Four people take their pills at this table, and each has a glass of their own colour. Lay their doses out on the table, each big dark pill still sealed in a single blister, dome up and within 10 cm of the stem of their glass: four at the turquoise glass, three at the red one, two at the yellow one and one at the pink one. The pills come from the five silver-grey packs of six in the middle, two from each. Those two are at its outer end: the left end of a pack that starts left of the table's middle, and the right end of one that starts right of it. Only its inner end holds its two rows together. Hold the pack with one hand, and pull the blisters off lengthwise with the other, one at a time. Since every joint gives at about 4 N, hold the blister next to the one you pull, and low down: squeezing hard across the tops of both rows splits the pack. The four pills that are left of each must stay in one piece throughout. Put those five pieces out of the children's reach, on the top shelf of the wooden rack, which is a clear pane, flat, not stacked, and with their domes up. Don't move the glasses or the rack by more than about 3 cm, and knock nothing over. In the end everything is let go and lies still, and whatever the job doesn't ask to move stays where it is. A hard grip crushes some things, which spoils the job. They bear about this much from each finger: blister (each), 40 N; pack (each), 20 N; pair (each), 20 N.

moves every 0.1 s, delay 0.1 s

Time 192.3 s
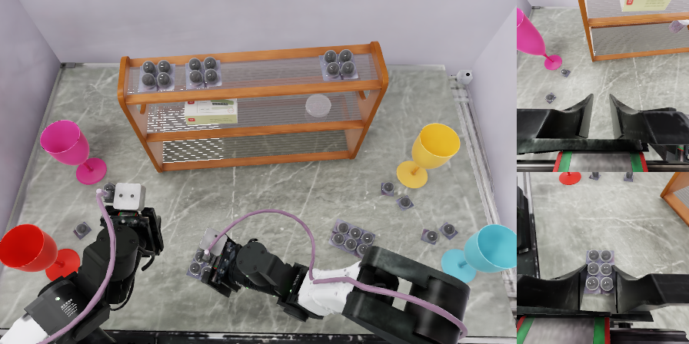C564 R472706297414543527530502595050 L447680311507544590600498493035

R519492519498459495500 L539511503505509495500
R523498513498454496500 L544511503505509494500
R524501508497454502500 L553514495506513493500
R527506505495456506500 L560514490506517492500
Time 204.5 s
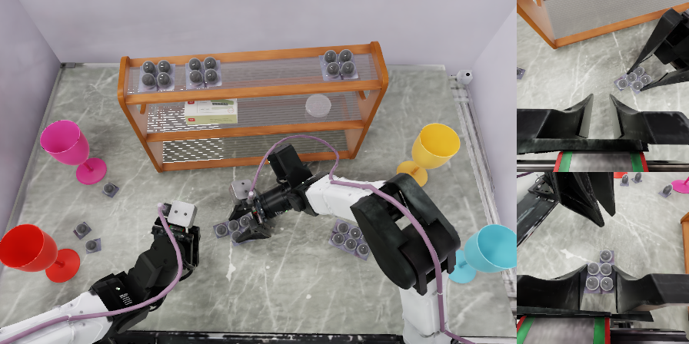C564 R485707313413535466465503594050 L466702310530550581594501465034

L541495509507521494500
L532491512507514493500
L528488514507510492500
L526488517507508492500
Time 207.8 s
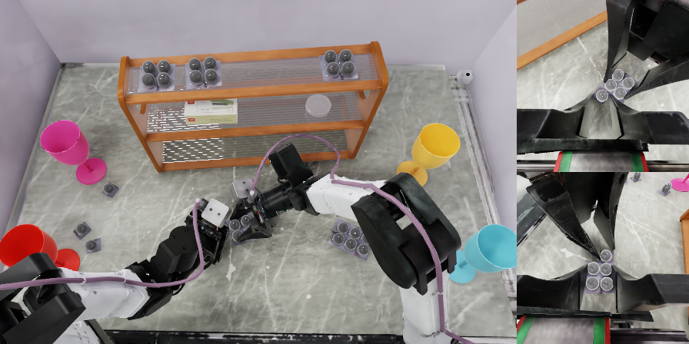C564 R485708313413535466465504594050 L478709315544548576586500449034

L504500501
L504498502
L503499502
L503499502
L503499501
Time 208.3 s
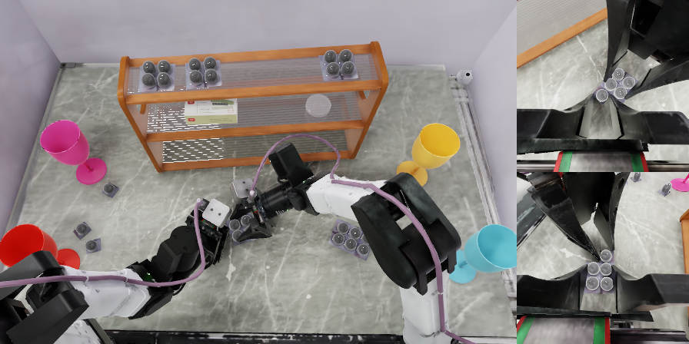C564 R485708313413535466465504594050 L478709316545548576586500449034

L502500501
hold
hold
hold
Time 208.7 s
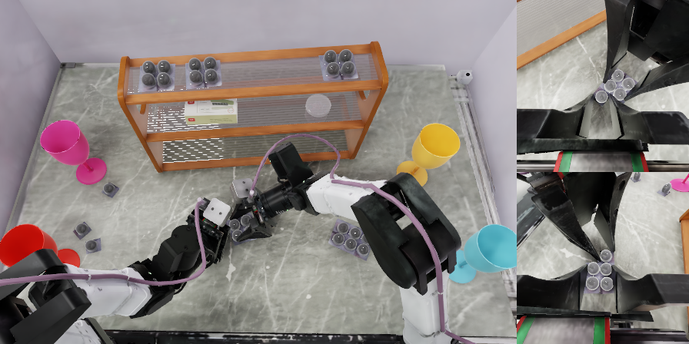C564 R485707313413535466465504594050 L479709316545547576586500449034

hold
L500500500499500500495
L500500500499500500495
L500500499499500500490
L499501498499500500490
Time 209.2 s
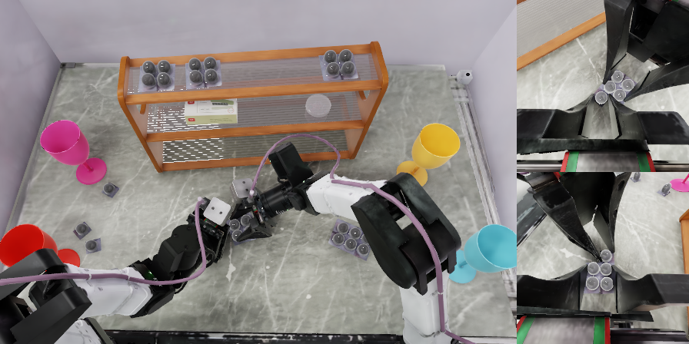C564 R485707313413535466465504594050 L479708316545547576586500449028

L499502498499500501490
L499502498499500500490
L499502498499500500495
L499502498499500500495
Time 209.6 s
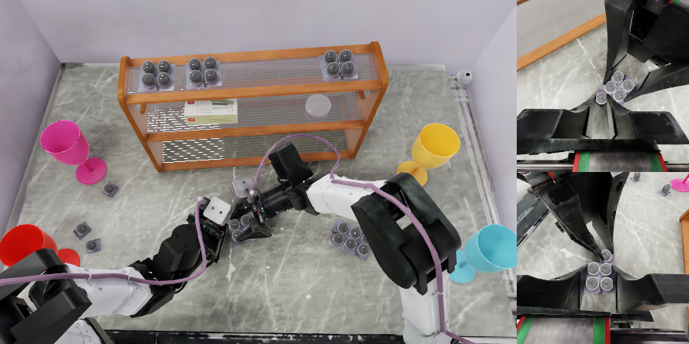C564 R485707313413535466465504594050 L479708316545547576586500450023

L498502497499501501495
L497502495499502501505
L493502494
L489502492
L485498490499501502500
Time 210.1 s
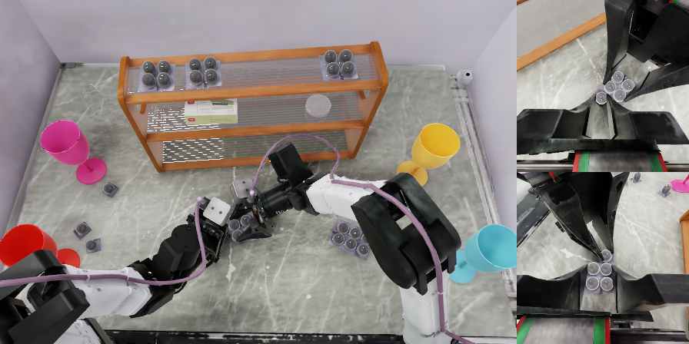C564 R485707313413534465465504593050 L479708316545547576586499449023

R501501502 L481495490
R503493507501504498500 L481494492498498502500
R506487512502507496500 L481495495498496502500
R513469518502516494500 L476492494498489503500
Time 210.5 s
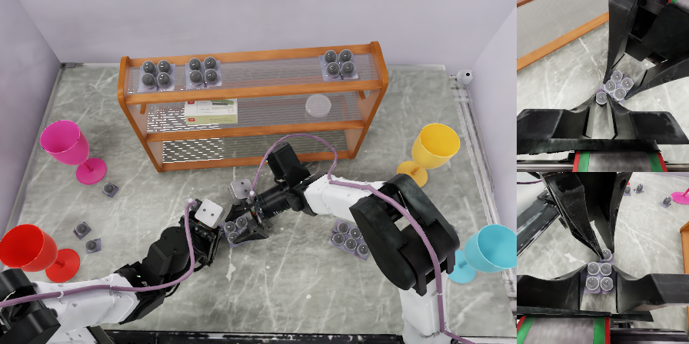C564 R483705312412532464462502593050 L475705314545547575586498449023

R517448522501523495500 L472488492497484503500
R522431526500536496500 L457491489496470504500
R522424531500546496500 L445497487494459504500
R524435532496553495500 L434506486493450505500
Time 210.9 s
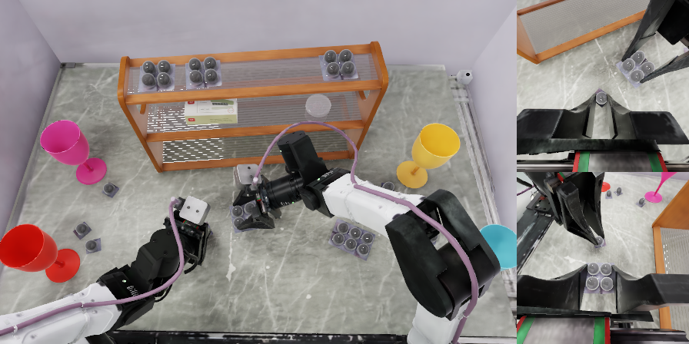C564 R489687318408537488487499599050 L467699312530548583595497468023

R525448534492557494500 L424510487493445505500
R528457537490559493500 L415509485496443505500
R529462536489559493500 L411507481499443504500
R534454537490558495500 L411501476502445504500
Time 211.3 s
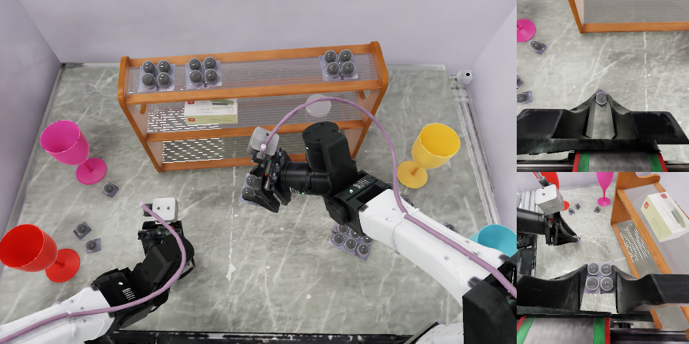C564 R495669326415542532536501593050 L448702308487555583599498516023

R538440542494558497500 L413496473504446505500
R545429542498558499500 L421491470506450507500
R549425539500558501500 L427488468506453508500
R551431533502556501500 L434495470506457508500
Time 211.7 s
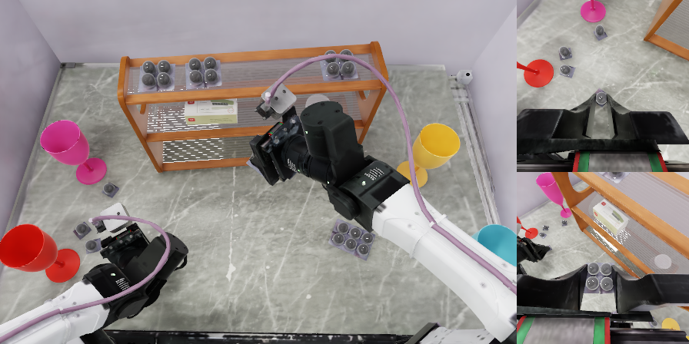C564 R502647338440543568575501566050 L428701302449554567579497562023

R552437529502555501500 L438502473506460508500
R546450524502549501500 L452510480504471509500
R540465522502544500500 L464515487501482509500
R530484516500533499500 L477512490500491508500
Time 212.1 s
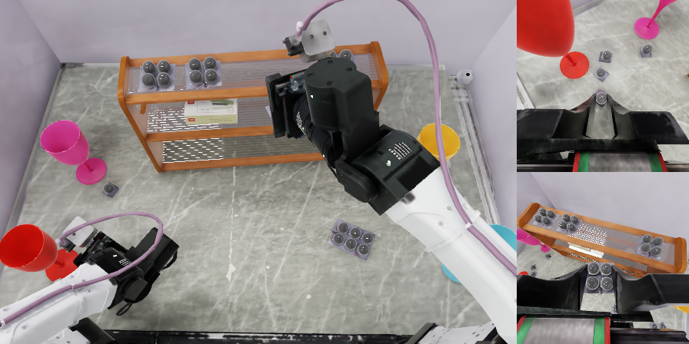C564 R513624346473536589596502529050 L415705297428551547553497585023

R521492512500524498500 L482510491499496508500
R514497508500516499500 L487503494500498507500
R509499505501511500500 L488500495499499507500
R506500503501508500500 L488498495499499508500
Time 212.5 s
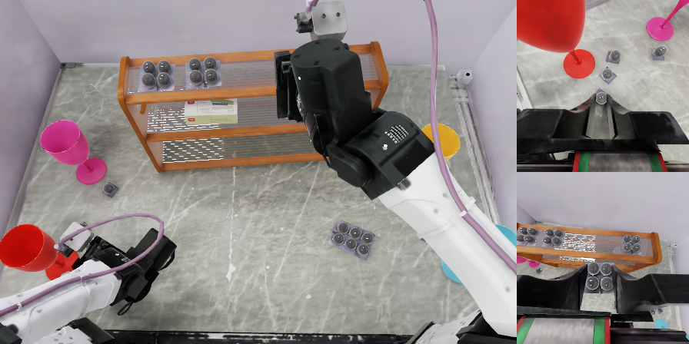C564 R517622348487537592599500514050 L413708296427551545550496586023

R504500503501507500500 L488498494498500508500
R503500503501506501500 L489498493498500508500
R502499503502506501500 L488498493497500508500
R502500503502505501500 L490498493497500507500
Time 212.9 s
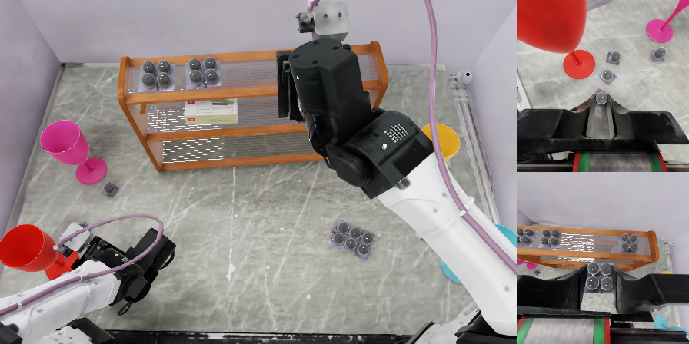C564 R518622348490537592599500511050 L412708296425549545550496587023

R501499502501504501500 L492498495498500506500
R501500502 L495499496498500504500
R500500502 L497500497
L499500498
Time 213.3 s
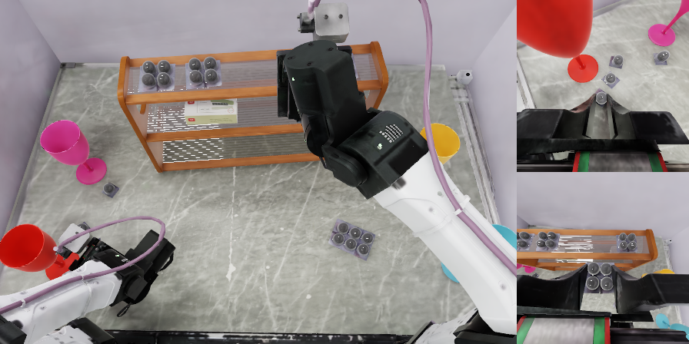C564 R518622349493537593600500507050 L410707295423546544550499587023

R499498500
R499498500
R499498500
R499498500
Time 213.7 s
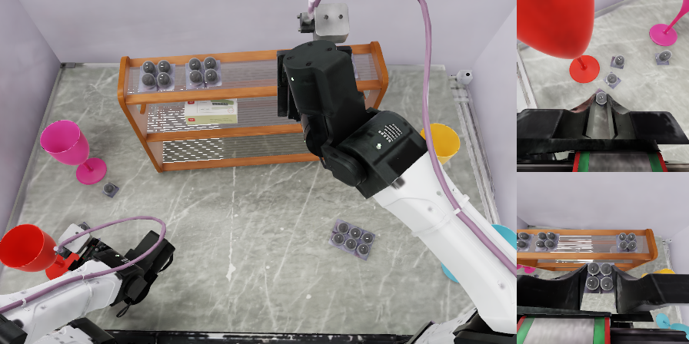C564 R518622349493537593600500507050 L410707295423546544550500587023

R499498500
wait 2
R497497508501498500500
R495495515501497500500
R492500535502498500500
R492508552
R494516564
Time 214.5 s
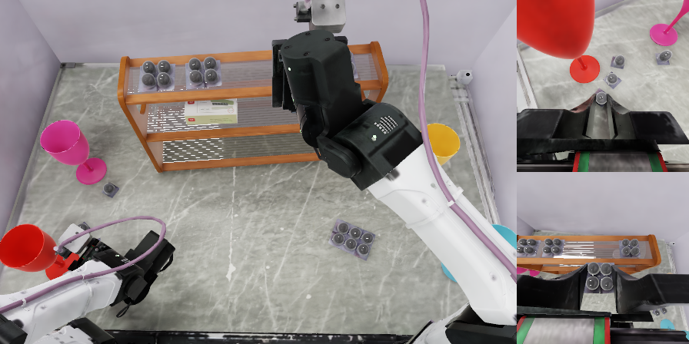C564 R515620356492534594600503508050 L410707295423546544550500587023

R495519566499497497500
R496523550499496498500
R497525533500496499500
R500522515500496499500
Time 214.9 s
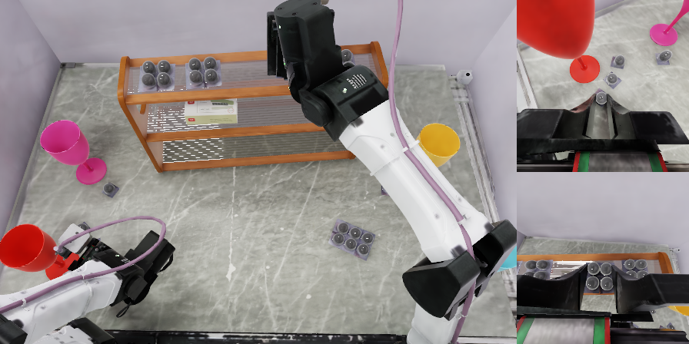C564 R515628374494536593600502506050 L410707295423546544550500587023

R502520508499498498500
R502515504499498498500
R503508502
R504506502
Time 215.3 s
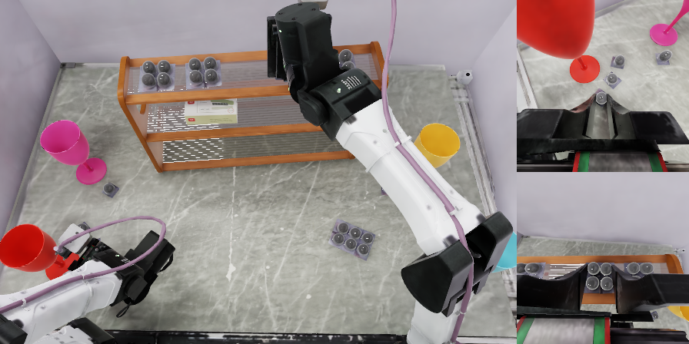C564 R514632376493535593600503507050 L410707295423546544550500587023

R504506501499498498500
R505505500499498497500
R504505500499498497500
R504505499499498498500
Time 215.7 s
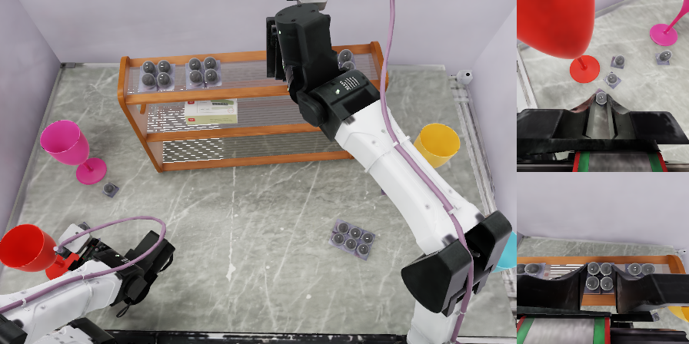C564 R514633376492536593600502508050 L410707295423546544550500587023

R503500499
R503497499
R503495498
R503495497
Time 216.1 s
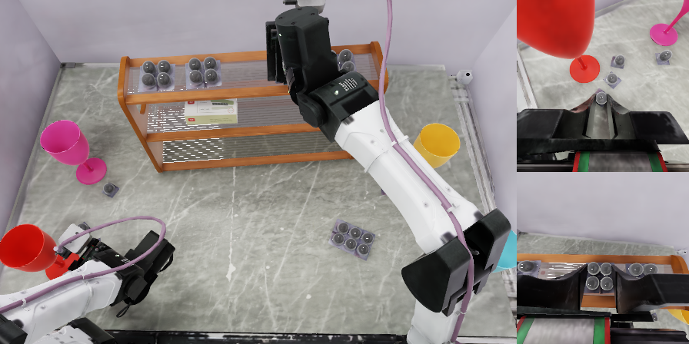C564 R514635377491537593600501509050 L410707295423546544550500587023

R502495498
R502495498
R501496499
R500498499
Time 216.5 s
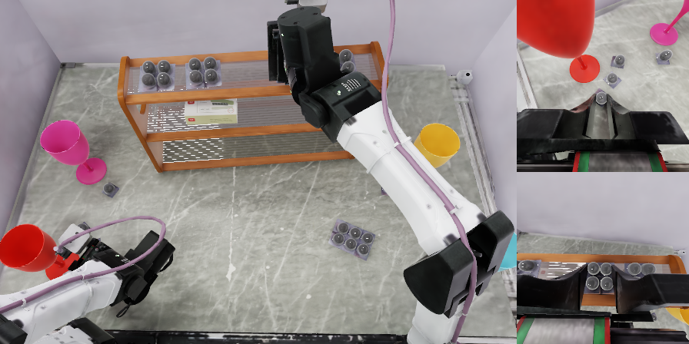C564 R515634376491536593600501509050 L410707295423546544550500587023

hold
hold
hold
R500499500500500500515 L500500501500500500514
R500499500500500500515 L500500501500500500512
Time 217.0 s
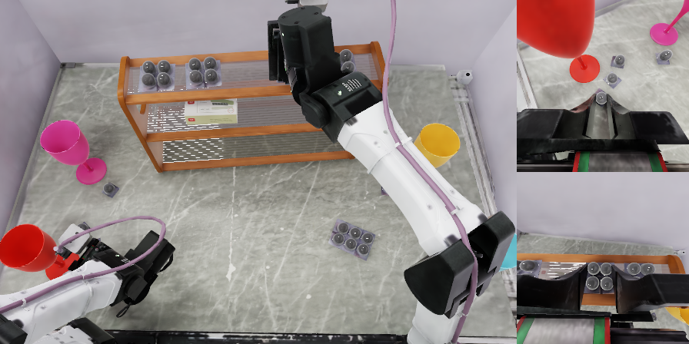C564 R515634376491536593600501509052 L410707295423546544550500587024

R500499500500500500512 L501500501500500500510
hold
hold
hold
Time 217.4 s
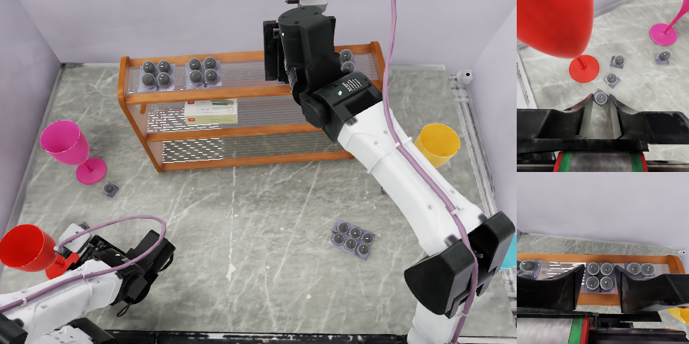C564 R515634376491536593600501509064 L410707295423546544550500587035

R501487498502500501500 L499492497502500499500
R501475497504500503500 L498483494504500497500
R503459492508501505500 L501475492503500497500
R505447487510501507500 L503472491
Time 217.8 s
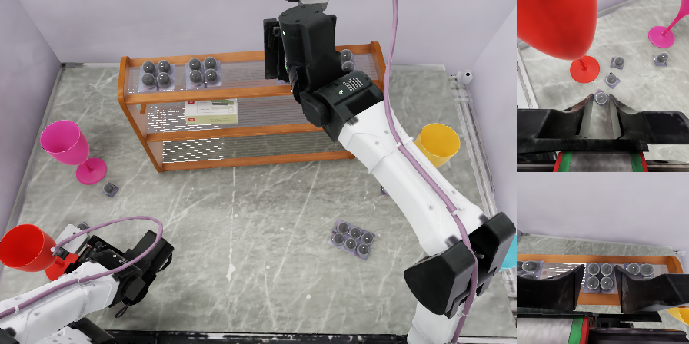C564 R515630376491534594600502509064 L410703295424547546549494587035

R507456476508502507500 L512479494497505500500
R509466470506504506500 L518487495494509500500
R507498453501506504500 L536492502492523498500
R502530439495508502500 L553493510492535495500
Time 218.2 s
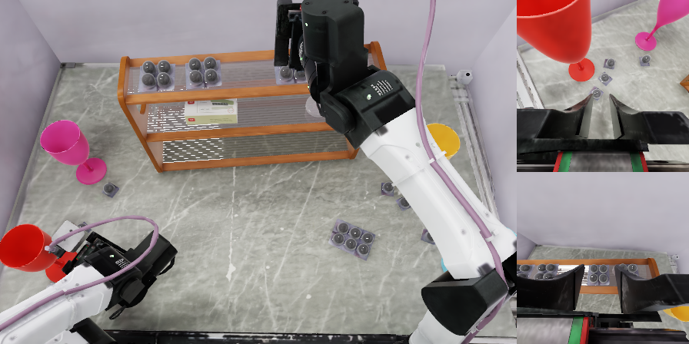C564 R519615367491524597599507508064 L417698295430549552556494583035

R498559433491509501500 L564494516491543495500
R497567435491511501500 L567495521491546495500
R500571439493512502500 L570497524491548498500
R501570440494513503500 L573498525491551499500
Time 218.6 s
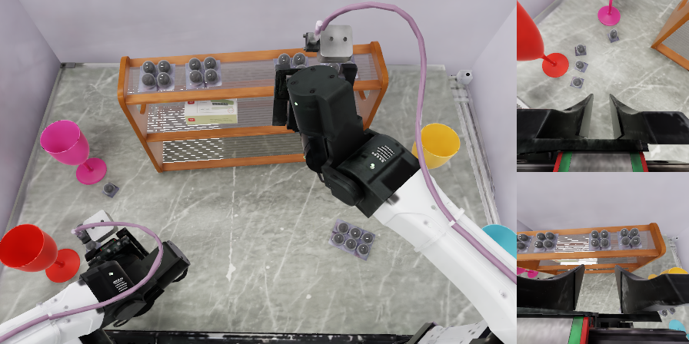C564 R518633343495534594600505504064 L434696299458557570584495554035

R503569439497510503500 L580497526493555499500
R503566438499508504500 L585496527495557499500
R506566438500503503500 L591495526499560499500
R505565439501500504500 L596492526501561499500
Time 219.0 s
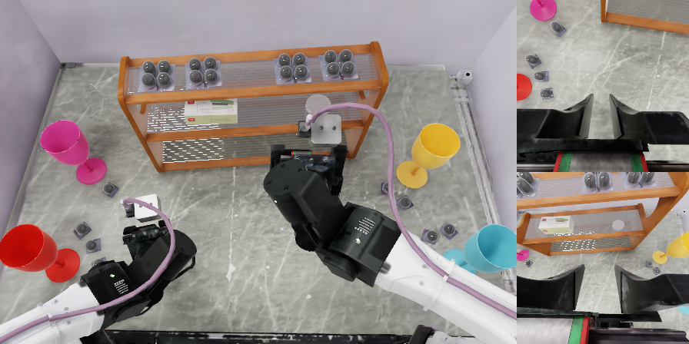C564 R518654321496539592600505502064 L453698305494566575600500509035

R506566440501495503500 L601486525506562497500
R505568440500491502500 L604480525509562494500
R506569441499486501500 L604478520513562491500
R505570442499483501500 L602477516514562489500
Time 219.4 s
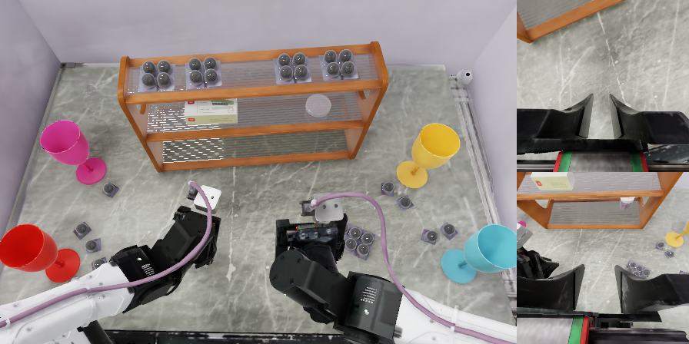C564 R519675300482541590598506517064 L477700310532569565590499457035

R506562450499484500500 L598475512516561487500
R506554457499485499500 L596473509516561485500
R506537472500491499500 L591474505515560482500
R507528482501494497500 L586475502513559481500
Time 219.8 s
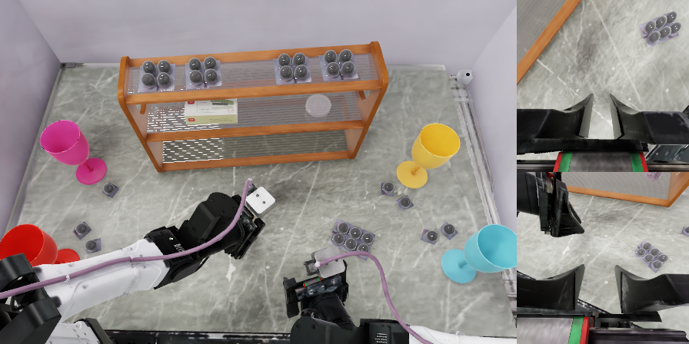C564 R520692284464543583593506537064 L502700312566563541555496417035

R507517493502499498500 L581477499511558480500
R507512498502501497500 L579478496509557479500
R507509501502502497500 L576480494507555478500
R507508502502503497500 L571484491505553479500
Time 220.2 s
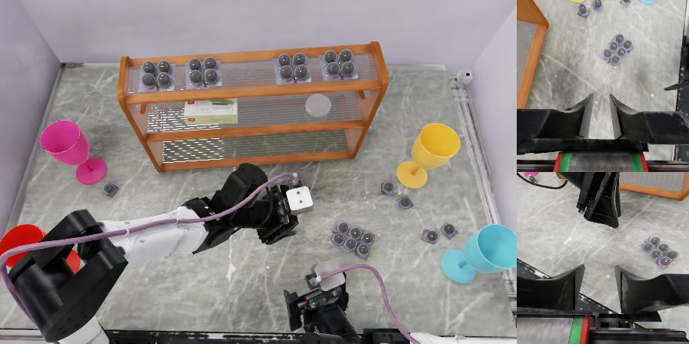C564 R520694282461543581591507540064 L525699316586550505510494401035

R508509502502502497500 L559492488503545482500
R508509502502502496500 L548497485502538485500
R508509502502502496500 L532501483501527489500
R505506501501502497500 L523501484501518492500
